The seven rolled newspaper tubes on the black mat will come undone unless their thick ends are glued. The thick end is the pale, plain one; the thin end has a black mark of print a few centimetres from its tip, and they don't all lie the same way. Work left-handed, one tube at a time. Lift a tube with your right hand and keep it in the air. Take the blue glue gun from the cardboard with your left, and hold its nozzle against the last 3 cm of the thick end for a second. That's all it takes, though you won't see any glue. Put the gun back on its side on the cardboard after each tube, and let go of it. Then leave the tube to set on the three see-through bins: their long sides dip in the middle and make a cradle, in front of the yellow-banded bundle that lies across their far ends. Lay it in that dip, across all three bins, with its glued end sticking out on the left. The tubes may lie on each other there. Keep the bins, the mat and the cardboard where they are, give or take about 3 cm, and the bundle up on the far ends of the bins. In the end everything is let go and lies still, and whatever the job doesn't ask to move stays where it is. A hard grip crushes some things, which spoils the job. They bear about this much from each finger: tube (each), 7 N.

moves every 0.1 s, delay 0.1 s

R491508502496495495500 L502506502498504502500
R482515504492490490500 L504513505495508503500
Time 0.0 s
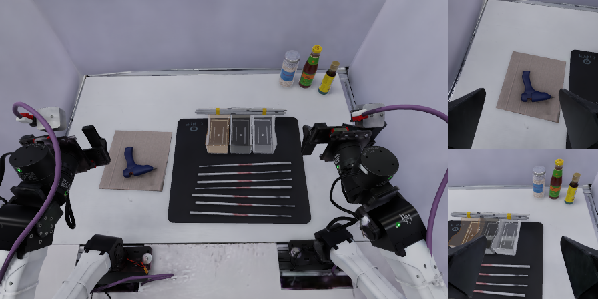C562 R560631339491511599599508508088 L415638332484534593598499518088

R469527508486483482489 L507523508491515505495
R458534509482476477489 L508530511488519507495
R452535508481472474484 L512534513486524509493
R452533507481470474492 L516535513486527509500
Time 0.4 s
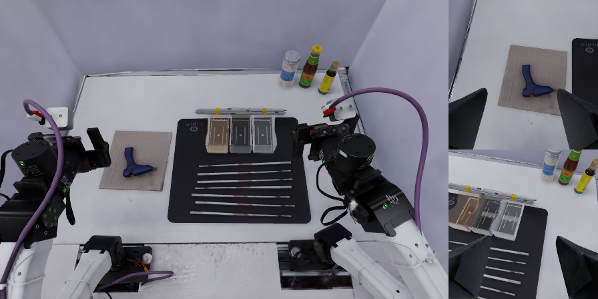C562 R552642342481530594597494522077 L415644334490541591600503509083

R452531506482469474488 L518534513487529509494
R453530505482469474493 L516533511488529509500
R453529504482468474487 L516533511488529509495
R453530504482468474492 L515532510488528509500
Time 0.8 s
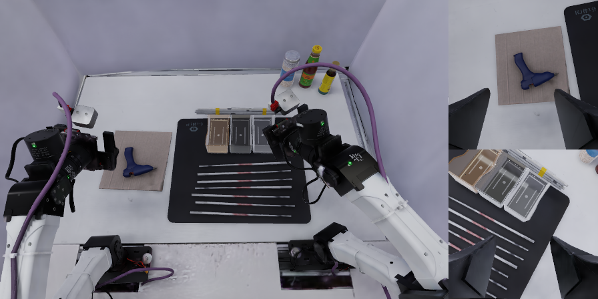C562 R537655346468558575583479552063 L418655338507555583598510485077

R454529504482468475487 L515533510488528509495
R455531504481468475493 L513533509488528509500
R457533502480468474488 L512531508488528509494
R459534501480468474492 L512529508489527508500
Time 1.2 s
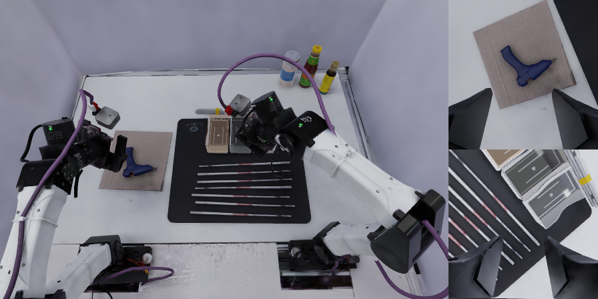C562 R522667350468581549557475578049 L422668342521569569590513459071

R462536499479468474487 L512525509490527508495
R466538497478468473492 L513521510491528508500
R474543494477468473488 L513520511492528507495
R481546491476468472493 L513522510491528507500
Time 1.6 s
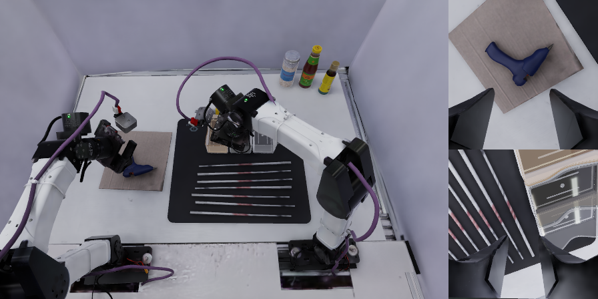C562 R508681355480595523527482595034 L423679344528581552578512439065

R494544487480474477490 L512524507490528506494
R503539486485480483494 L511524507489528506500
R509527485490487490493 L510526504489528506495
R507518488494492495500 L508526501489528506500
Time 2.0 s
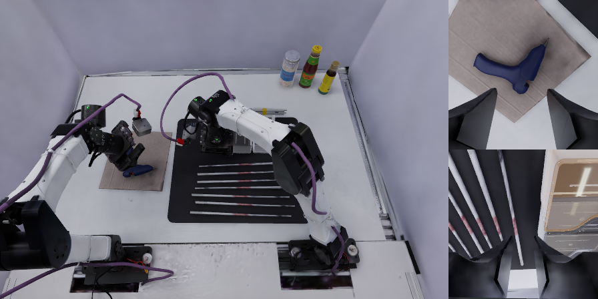C562 R503697355498600504502496600023 L425689347532589533560507421059

R505515490496495497500 L507523498490525505500
R503515491497497498500 L504518497491522504500
R500509494498497499500 L503511497493517503500
R499505495498497499500 L501507497495514503500
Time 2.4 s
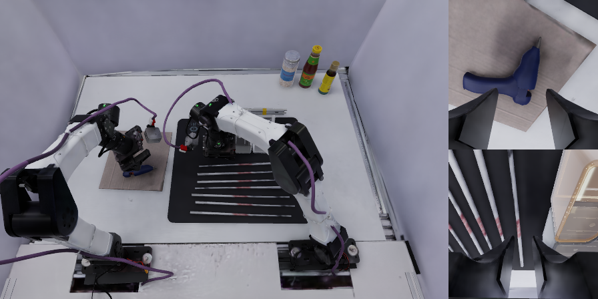C562 R505701353501600501499500600021 L427698348533593515542500409057

R499503495498497499500 L501502496497509502500
R500502495498498499500 L500498496498506502500
R500502495498498499500 L500496496498504501500
R500502494498498499500 L500496496498503500500
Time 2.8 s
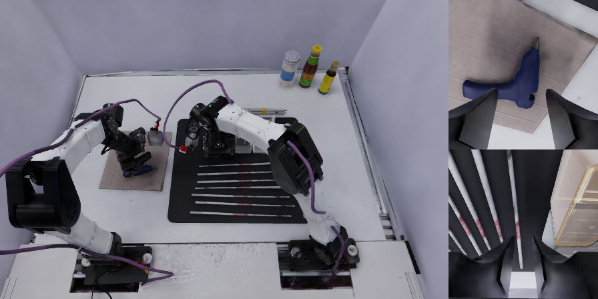C562 R505702353501600501499499600021 L427701348532594511535499406057

R500502494498498499500 L501496497498503500500
R500501495 L501496497
R501501495 L501496497
R502501497 L501498497
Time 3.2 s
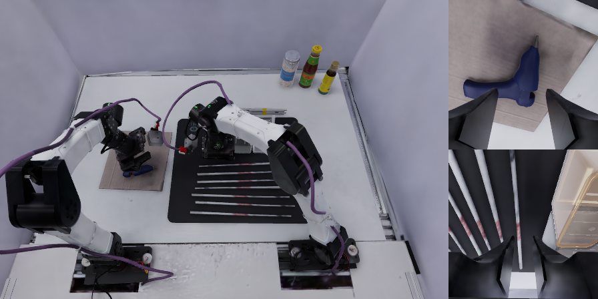C562 R504702353501600500497500600021 L427700348532594510533499406057

R501500498 L501499497
R502500498
R502500498
R502500498
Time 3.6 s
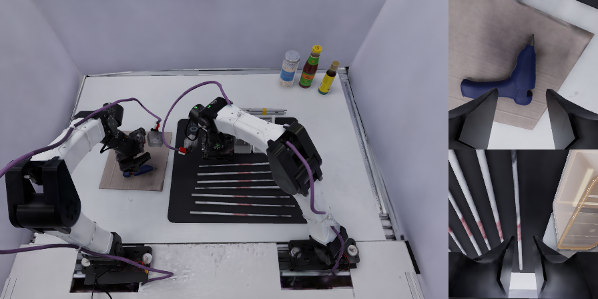C562 R504702352501600500497500600021 L427699347532594508532498405057

hold
hold
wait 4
R498511498 L505508503
R497521495 L508516504
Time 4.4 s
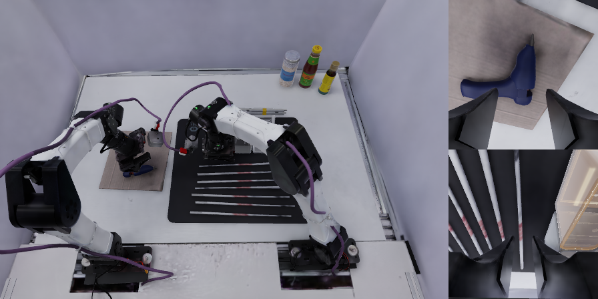C562 R505702352502600499497501600021 L427699347532594508532498405057

R496521496 L508516503500501500500
R492521501502500502500 L505520501
R490520506504501504500 L502521498
R491521507503501504500 L501521497
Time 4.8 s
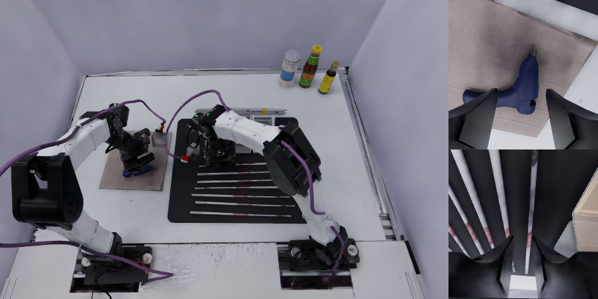C562 R506708349505600496495504600021 L429703348532594508529498404057

R493520506503501503500 L501519497500499500500
R491513507503501503500 L500517498
R492507507503501503500 L499516497
R493504506503501503500 L499516497
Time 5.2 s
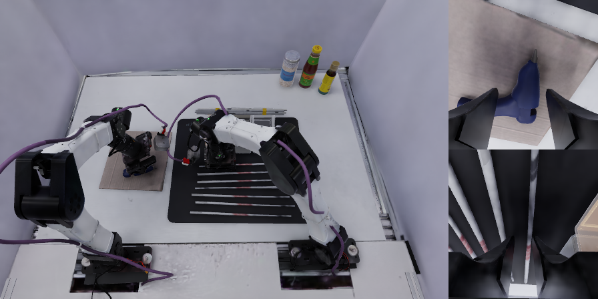C562 R506713349504600497495503600021 L430707348532594508529499404057

R494503505502501502500 L498516496
R494503504502501502500 L498516496
R494502504502501502500 L497515495
R495502504502501502500 L498512495
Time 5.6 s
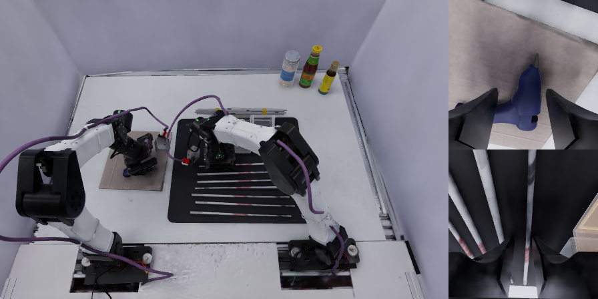C562 R505713349503600497495503600021 L430710348532594509529499404057

R496501503 L498510495
R497500503 L499507496
R497500503 L499507495
R497500503 L499507494
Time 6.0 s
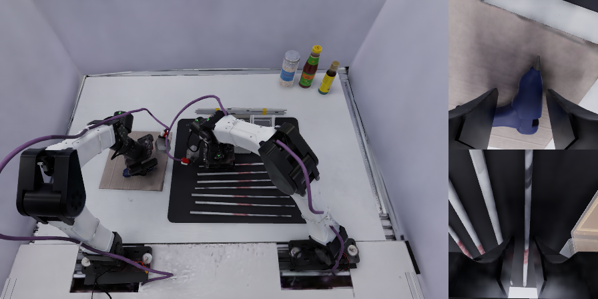C562 R505713349503600498496502600021 L430711349532594509529499404057

R497500503 L499507494
R497500502 L499506495
R498500502 L499503498
R497500503
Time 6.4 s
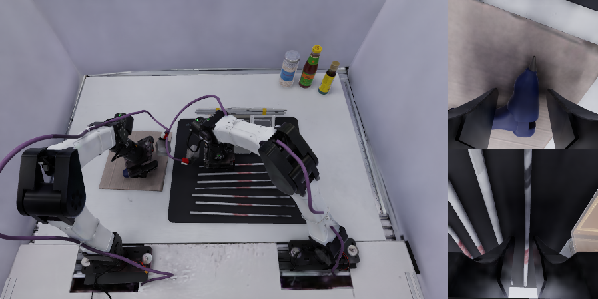C562 R505713349503600498496502600021 L430712347532594508529498404057

R498500502
R498500502
R498500502
R498500502
R498500502501500501486
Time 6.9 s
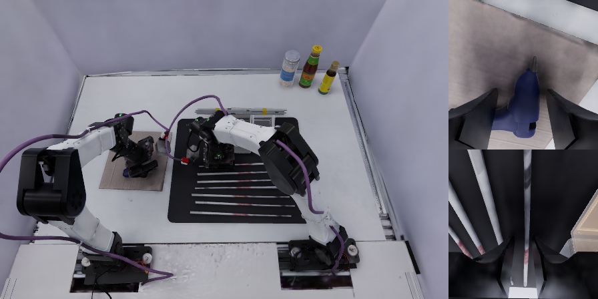C562 R505713349503600498496502600021 L430713347532594508529499404057

R498500502501500501486
R499500501500500501491
R501500497
R501500497
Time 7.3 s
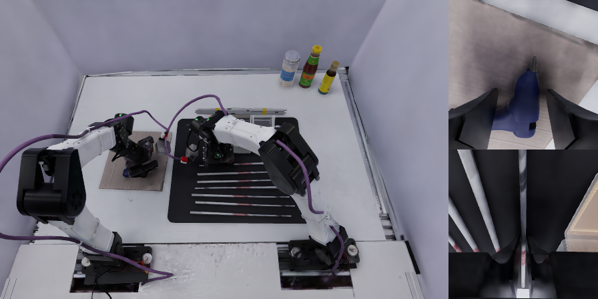C562 R504713351502600501496499600006 L430713348532594508529499404057

R501500497
R501500497
R501500497
R501500497
R501500497
R501500497
R501500497
R501500497
R501500497
R501500497
R501487497
R501474497
R501452498 L501500499499500500460
R504434502502500497500 L501500499499500500460
R509421502503500496500 L501500499499500500460
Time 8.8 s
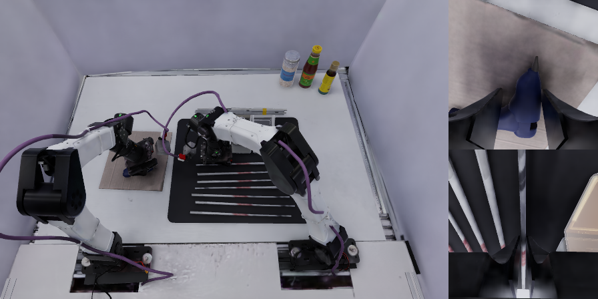C562 R501709350497600497496503600006 L429713348532594509529499404040

R513415499503500495500 L501500499500500500465
R522435498501518493500 L501500499500500500465
R529455500500537492500 L501500499500500500465
R535476502498557491500
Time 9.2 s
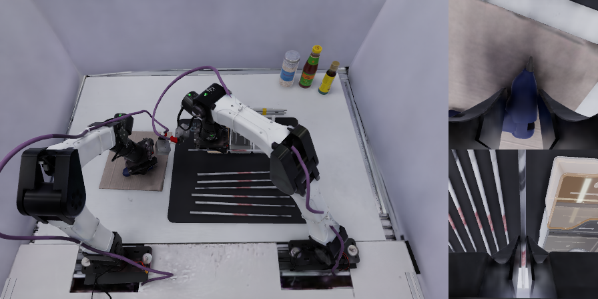C562 R498688352493600500501500600006 L429713348532594509530499405035

R537487508497571491500
R535491512497580491500
R532491512498583492500
R530492509499584492500
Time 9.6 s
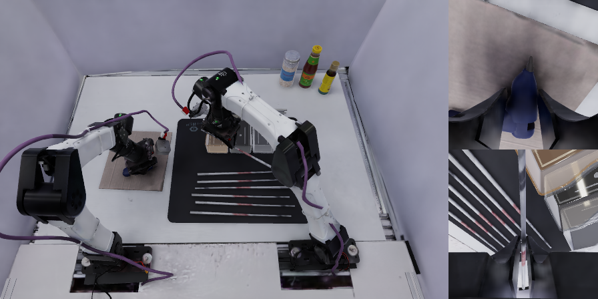C562 R505684355495600498559505580006 L429713348532594509530499405035

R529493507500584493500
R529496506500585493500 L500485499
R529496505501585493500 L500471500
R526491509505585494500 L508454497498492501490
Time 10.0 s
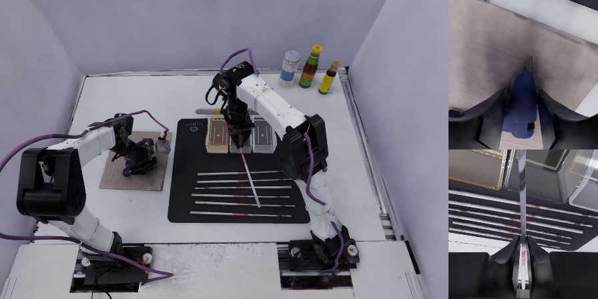C562 R512687355499600491599502514006 L429712347532594508530498405035

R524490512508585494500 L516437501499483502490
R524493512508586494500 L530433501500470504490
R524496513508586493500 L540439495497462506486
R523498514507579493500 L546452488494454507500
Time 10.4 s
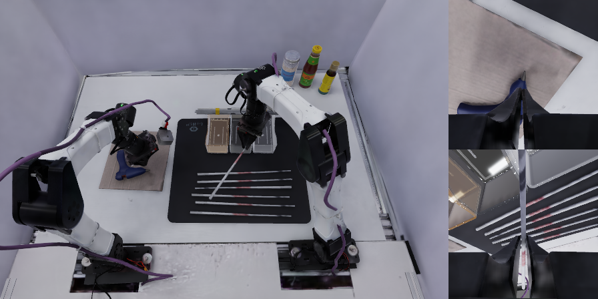C562 R518688355498600491580497440006 L436699346530595509543495410000

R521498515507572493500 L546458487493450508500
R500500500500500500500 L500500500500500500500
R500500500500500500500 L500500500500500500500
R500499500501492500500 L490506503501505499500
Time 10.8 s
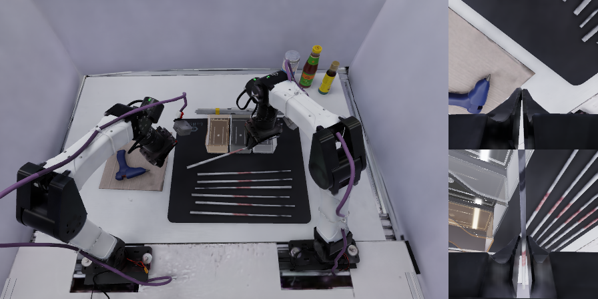C562 R520689356495600492542495409006 L448692340523597507565491424000

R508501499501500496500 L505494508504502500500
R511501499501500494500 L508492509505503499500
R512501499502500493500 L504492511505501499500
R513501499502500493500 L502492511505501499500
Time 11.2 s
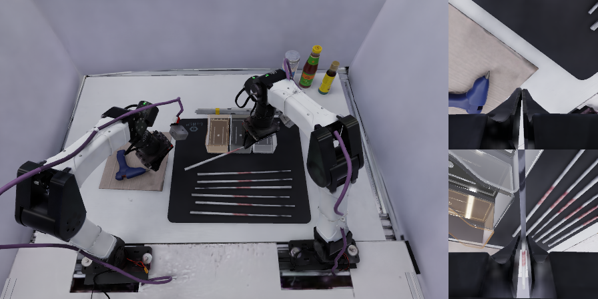C562 R518689356491599491546496411006 L446694339523597505563489423000

R513501500502500493500 L503492511505501499500
R515501500503505492500 L490492514507506499514
R517500502504510491500 L478492516509511498511
R520498504505517491500 L466494515510516498521
R520492509508522491500 L460494514511519497510
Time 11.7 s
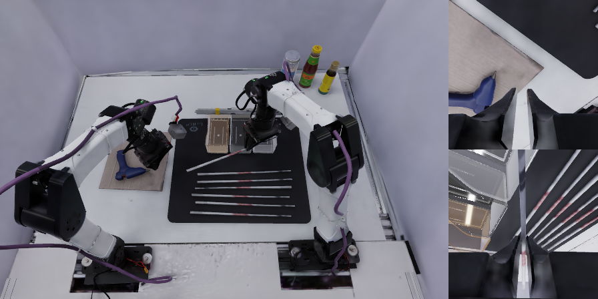C562 R520691355495599489542492410006 L443693341524597507560491421013

R521489512510526491500 L461495511511522497519
R522489514511528490500 L463497508510524497512
R521491513510526491500 L464502507509524497519
R520493513509523492500 L464505505508524497512
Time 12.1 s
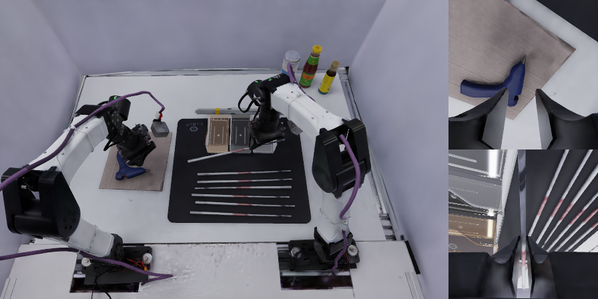C562 R523690356500600494522494403006 L430692346527595512548498412034

R515494511507516494500 L474512501505519497514
R512494510506511495500 L484518499503514497507
R510494508505506496500 L496521497500510498508
R509494507505504497500 L500521498500507498500
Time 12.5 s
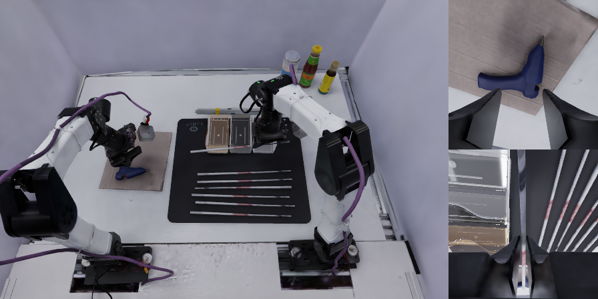C562 R526690357504600496508496400006 L422693348530594514536502407050

R509493506505503497500 L501515500500504498500
R508493506505503497500 L501510500501503498500
R508494505504502498500 L501506500
R505496503503501499500 L501506498
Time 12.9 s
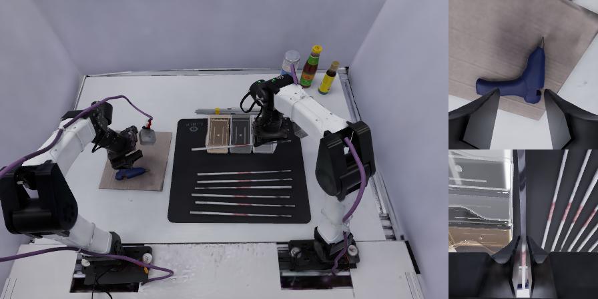C562 R527689358505600499506498400006 L422696348531594513532503405053

R503499502 L501506497
L501506496
L500505497
L500503498
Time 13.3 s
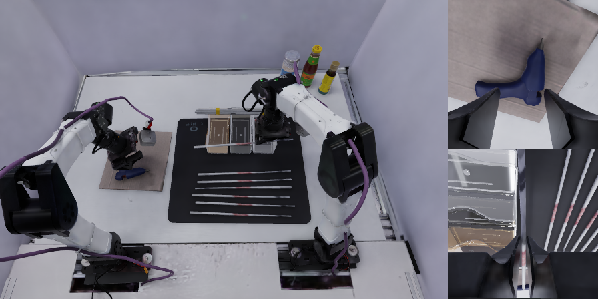C562 R528688359506600501505501400006 L422697348532594513531502405053

L500501500
hold
hold
hold
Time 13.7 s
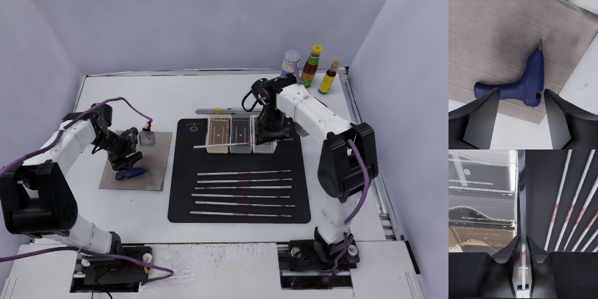C562 R528688359506600501505501400006 L422698348533594513531502405053

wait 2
R497501499 L503509497498499500500
R495501499498500502500 L507518494497499500500
R496501499 L506517495497499500500
R494502499498500503500 L506519496497498500500
R493502499498500503500 L504516500498498501500
R492502499498500504500 L505518499
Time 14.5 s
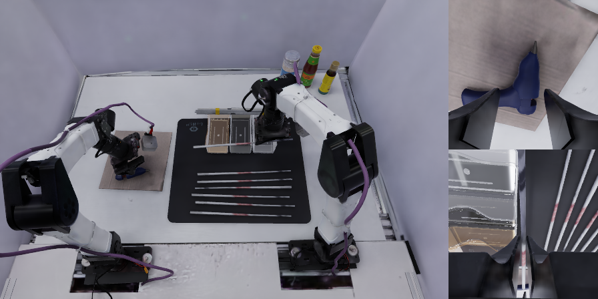C562 R528688359505600501505501400006 L422704346533594510532499405053

R493502499498500503500 L505513499
R492502499498499503500 L503511501
R493503499498499503500 L501508502
R492503499498499503500 L500510501
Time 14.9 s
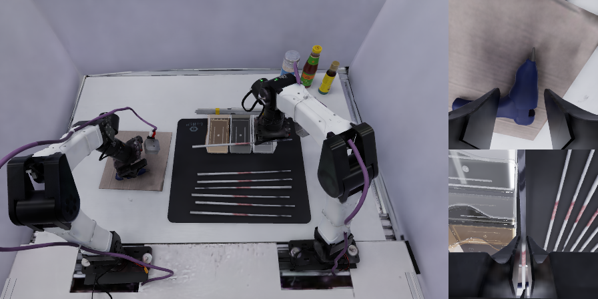C562 R527688359504600501505501400006 L423708345533594509532497405053

R492503500498500503500 L500510500
R493503499497500503500 L500510500
R493503499497500503500 L500509500
R493503499497499503500 L500508500
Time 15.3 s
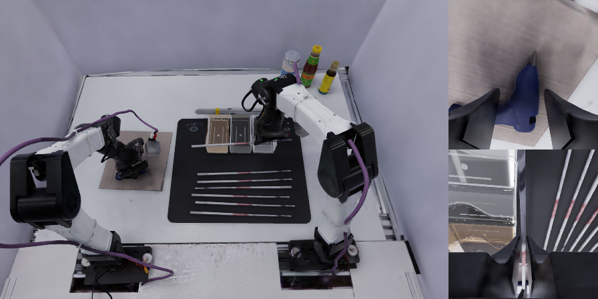C562 R527688359503600501505500400006 L423711345533594509532497405053

R493503500498499502500 L501505500
R495503500 L501502501
R496501501
R497499502
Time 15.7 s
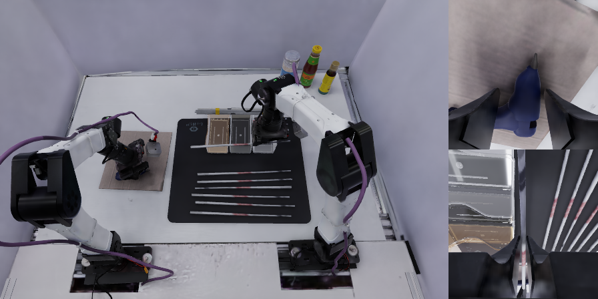C562 R526689358502600498505498400006 L423712345533594509532498405053

R497499502
R497499502
R498499502
R499499502
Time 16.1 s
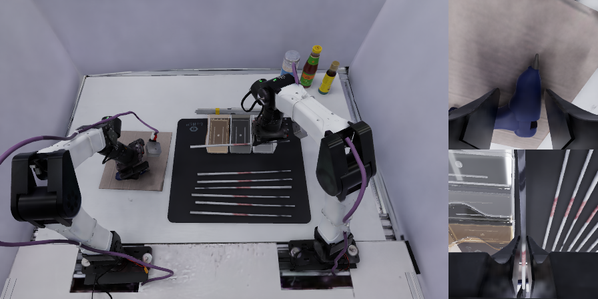C562 R525689358501600498505498400006 L423712345533594509532498405053

hold
hold
hold
hold
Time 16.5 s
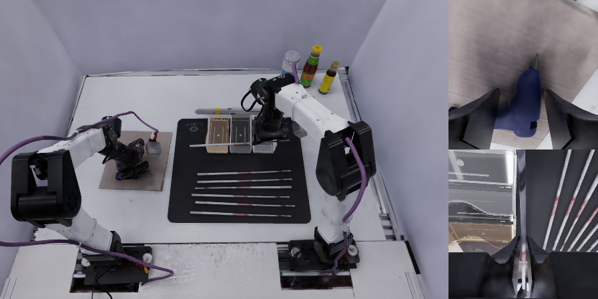C562 R525689359501600499505499400006 L423712345533594509533498406053

hold
hold
L499501499499499500460
L499501499499499500460
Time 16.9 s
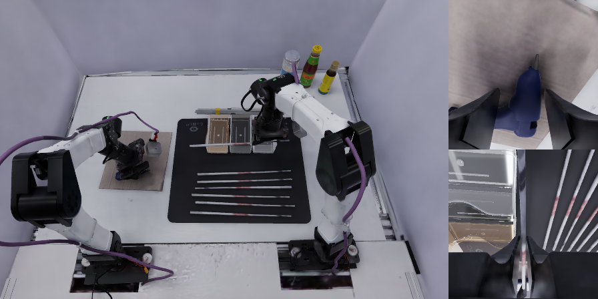C562 R525689359501600499505499400006 L423712345532594510533498406047

L499500499499500500460
L500500499499500500464
L500500499499500500464
L500500499499500500464
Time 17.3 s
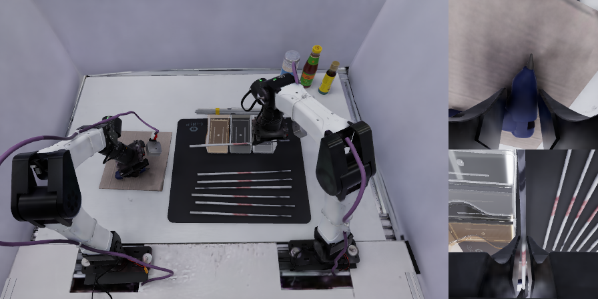C562 R525689359501600499505499400006 L423713346532594510533498406036

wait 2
L500496499
L500493499
L500489499
L500486500
L500483503
L500480506
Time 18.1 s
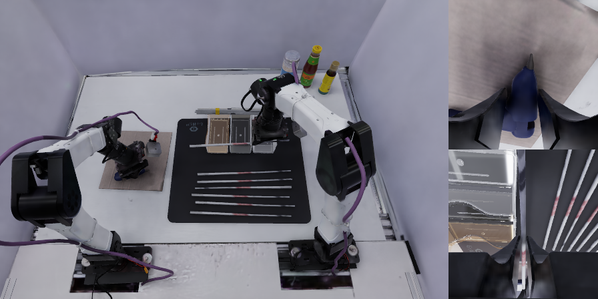C562 R525689359501600499505499400006 L423712344532595506533495406036

L500482508504500500490
L500484508505500500490
L500486508505500500490
L500487509506500500490
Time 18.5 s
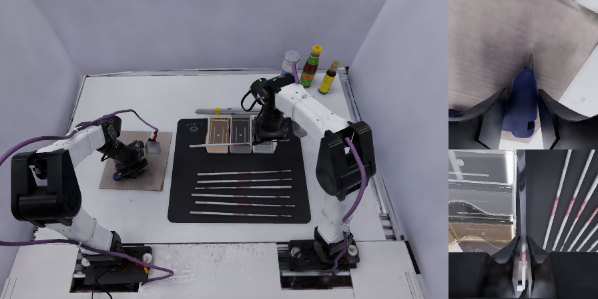C562 R525689359501600499505499400006 L423711343532595504533493406036

L500487510506500500490
L500487510506500500490
L500487510506500500490
L500490508505500500490
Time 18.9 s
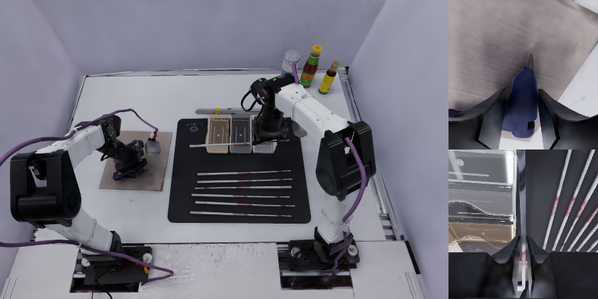C562 R525689359501600499505499400006 L423709344532595506533494406036

L500495505
hold
hold
hold
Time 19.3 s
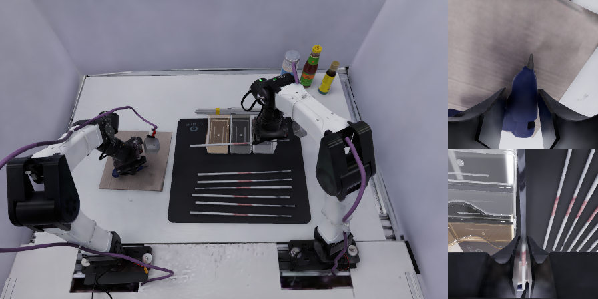C562 R525689359501600499505499400006 L422707345532594509533498406036

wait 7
L501491499
L502480499
L516465497498490501490
L531456490495479502490
L547455483493468504490
